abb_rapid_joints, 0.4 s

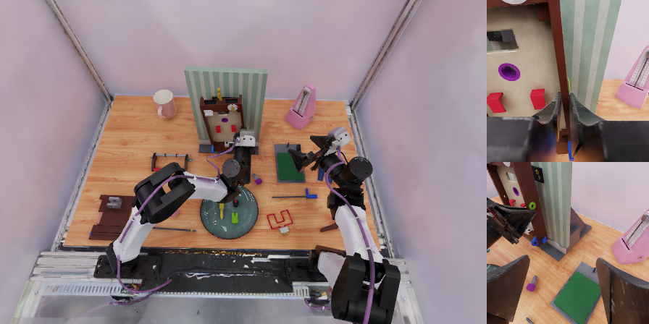R joints -11 60 28 38 -49 4, 335 -244 255, 79 60 5, 61 -80 0, 86. L joints -55 128 73 81 -51 20, 425 -58 207, 97 -2 26, -2 -100 0, 10. Camera -120 -49 917, 50 -1 -86, 1 -100 2
T_ROB_R: MoveAbsJ [-11.1,60.3,28.0,37.9,-48.7,4.4], vmax, fine, tool0;
T_ROB_R: g_MoveTo 85.8;
T_ROB_L: MoveAbsJ [-54.9,128.5,73.0,80.9,-51.2,19.8], vmax, fine, tool0;
T_ROB_L: g_MoveTo 10.0;

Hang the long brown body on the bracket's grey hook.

T_ROB_L: MoveAbsJ [-53.7,129.5,73.8,79.7,-48.7,20.9], vmax, fine, tool0;
T_ROB_L: g_MoveTo 0.0;
